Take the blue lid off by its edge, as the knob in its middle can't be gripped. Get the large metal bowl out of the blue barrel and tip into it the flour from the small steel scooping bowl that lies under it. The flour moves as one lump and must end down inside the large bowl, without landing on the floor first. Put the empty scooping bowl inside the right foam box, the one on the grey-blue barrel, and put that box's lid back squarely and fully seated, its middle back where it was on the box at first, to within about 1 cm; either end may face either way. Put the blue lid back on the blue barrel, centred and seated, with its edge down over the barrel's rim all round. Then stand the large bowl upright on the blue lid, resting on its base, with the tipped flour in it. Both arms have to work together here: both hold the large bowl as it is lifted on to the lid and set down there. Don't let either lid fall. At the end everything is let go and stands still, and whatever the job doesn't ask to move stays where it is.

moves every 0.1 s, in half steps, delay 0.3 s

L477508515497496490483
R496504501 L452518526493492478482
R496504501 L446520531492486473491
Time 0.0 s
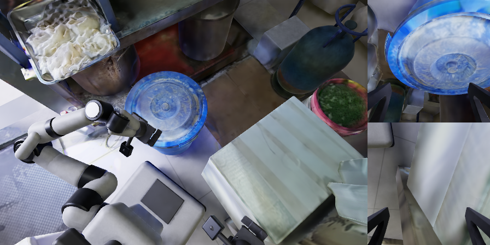C572 R540658216519594527559467573090e497635121 L466680303522595523420504560089e373656278

L446524529491486474486
L445528530489486473486
L452524526491486474493
L453530521489484473494e495572441
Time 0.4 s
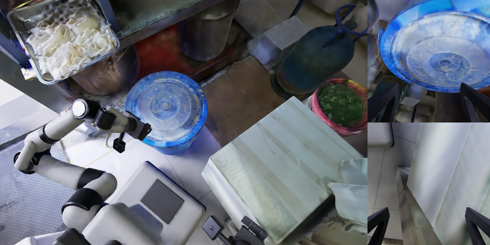C572 R540658216519594527559467573090e497635121 L457683309534591523419516556064e368665269

L452538519488484469493e507584437
L451540522488478464492
L461534518489478463500
L464544512486476465500
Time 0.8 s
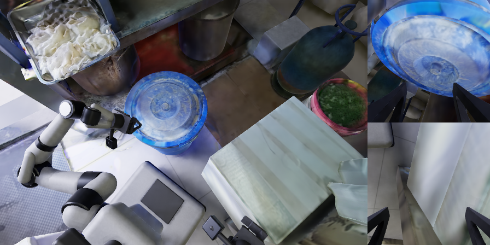C572 R540658216519594527559467573090e497635121 L446691314547586519418535545049e366677258

L466548508484476467500
L468546507486478468500e546572445
L467546510487478467500e554568451
L469546512487476467500
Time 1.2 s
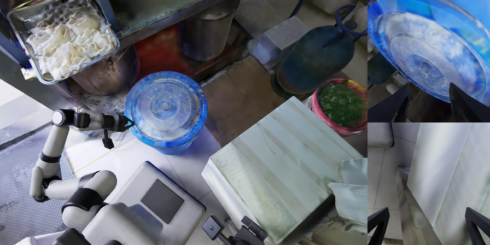C572 R540658216519594527559467573090e497635121 L439700317562575521422556529045e371691245

L467546510486476465500
L468548507486476465500
L469548509486476465500
L473544508487478470500
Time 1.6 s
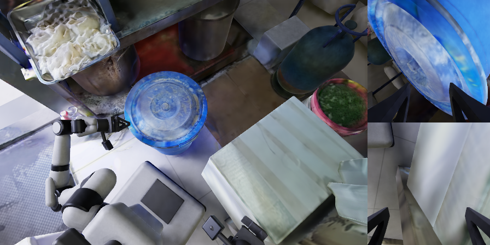C572 R540658216519594527559467573090e497635121 L432710319574563525433573512045e380702237

L478536507491482474500
L481526505491486479500
L491514502495492486500e503502490
L493512500496494488500
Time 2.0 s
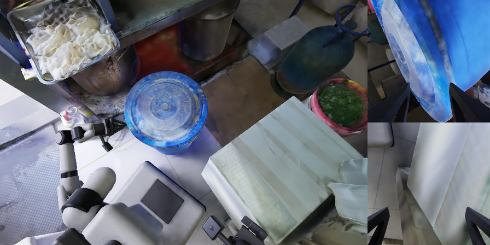C572 R540658216519594527559467573090e497635121 L426719321580550532448585496045e388709232

L491514502496494488500
L488518501494492489500
L491514502496492491500
L496508501498494491500
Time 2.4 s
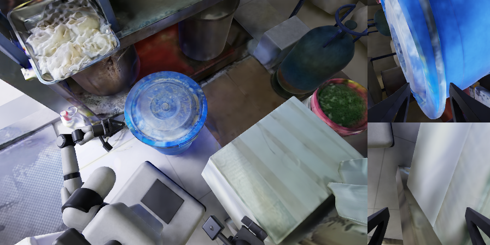C572 R540658216519594527559467573090e497635121 L424722322583545534456589491045e391710231

L496508501498496491500e494498492
L496510501496496491500e490496490
L493512500495496494500
L493508498496496495500
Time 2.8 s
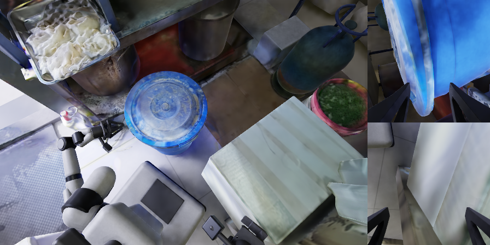C572 R540658216519594527559467573090e497635121 L422724322584540537462592488045e392711231

L496502498
hold
hold
L504500502
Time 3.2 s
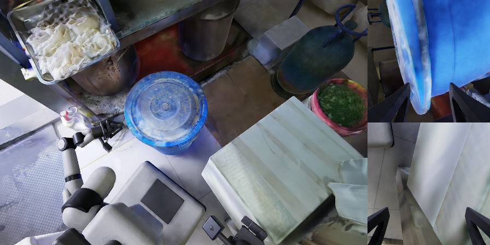C572 R540658216519594527559467573090e497635121 L422726322584539537464592486045e392711230

L510500503
L512502503
L507502502
L509498506e491496494
L512498506e488494494
L515498503
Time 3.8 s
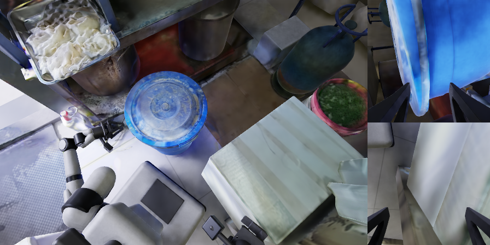C572 R540658216519594527559467573090e497635121 L422727322584538538465592485045e392711230

L507502500
L508502501
L511500504
L514500505e490496497
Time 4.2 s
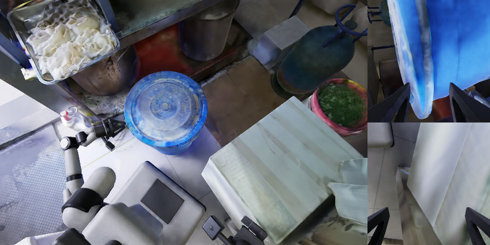C572 R540658216519594527559467573090e497635121 L425726324584538538465592485045e392711230

L510500503e485494494
L510500500
L508504501
L512500503
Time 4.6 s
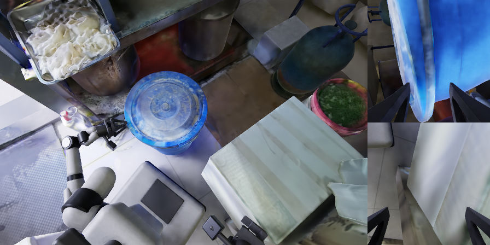C572 R540658216519594527559467573090e497635121 L427726325584538538465593485045e391711230

L508498504
L510500503
L512500503
L514498505e492496499
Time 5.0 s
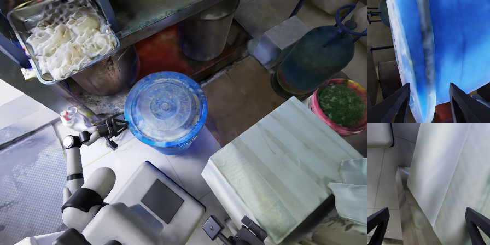C572 R540658216519594527559467573090e497635121 L428727325584538538465592484045e391710230

L513496507e492496499
L514498505
L508502501
L510498503
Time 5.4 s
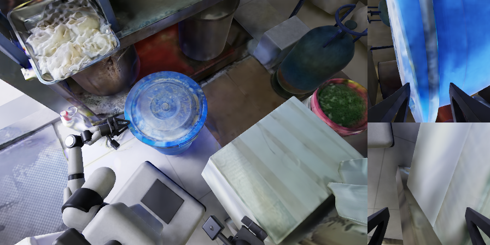C572 R540658216519594527559467573090e497635121 L430727326584538538465592484045e391710230

L511498504
L511500504
L511498504
L512496506
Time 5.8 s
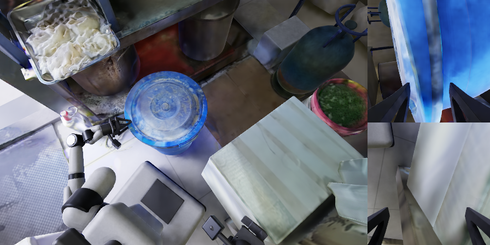C572 R540658216519594527559467573090e497635121 L432727326584539538465592484045e391710230

L511498504
L509500506
L500500500
hold
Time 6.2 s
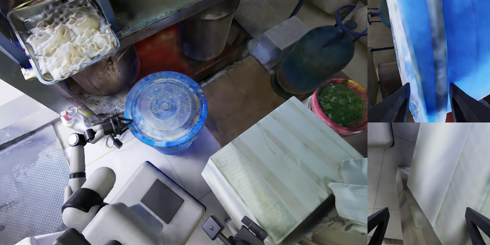C572 R540658216519594527559467573090e497635121 L433727327584538537465592485045e391711231

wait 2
L489498496
L478496491
L476492488
L476488488
L486486491
L494482495
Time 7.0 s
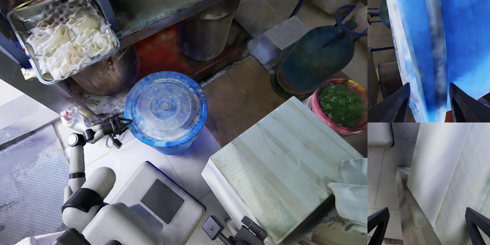C572 R540658216519594527559467573090e497635121 L431726326584539538464592485045e390710230

L499472498
L500462500
L507448502
L511444501
